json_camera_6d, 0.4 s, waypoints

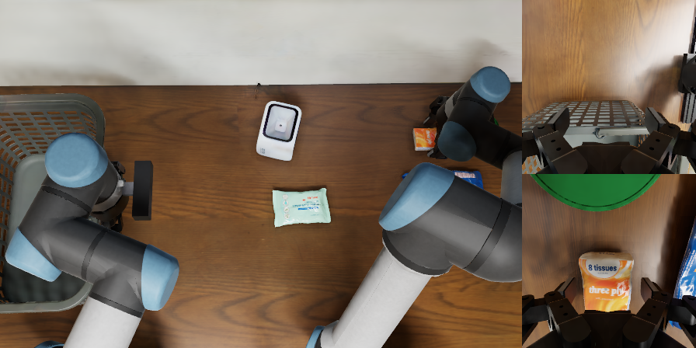R 413 -87 1491, -17 32 93, 2 95 -33, 74. L -249 74 1090, 0 33 94, 2 94 -33, 85. Camera 1412, 0 -32 -95
{"right": {"position": [0.413, -0.087, 1.491], "rotation": [0.986, 0.035, 0.164, 0.021, 0.945, -0.325], "gripper": 0.074}, "left": {"position": [-0.249, 0.074, 1.090], "rotation": [1.000, -0.017, 0.005, 0.018, 0.945, -0.328], "gripper": 0.085}}

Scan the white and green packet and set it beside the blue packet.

{"right": {"position": [0.381, -0.089, 1.434], "rotation": [0.989, 0.029, 0.148, 0.021, 0.946, -0.324], "gripper": 0.085}, "left": {"position": [-0.249, 0.073, 1.090], "rotation": [1.000, -0.017, 0.006, 0.018, 0.944, -0.328], "gripper": 0.085}}
